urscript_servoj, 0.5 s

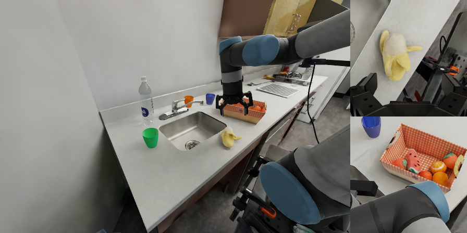R joints -203 -104 127 -104 -102 35, 329 -48 165, -22 -14 -97, -81 -53 26, 85. Camera 91 454 437, 70 -50 -51, -59 -81 0
servoj([-3.5354, -1.8066, 2.2096, -1.8195, -1.7831, 0.6146])
rq_move(1)

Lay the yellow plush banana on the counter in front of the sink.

rq_move(0)
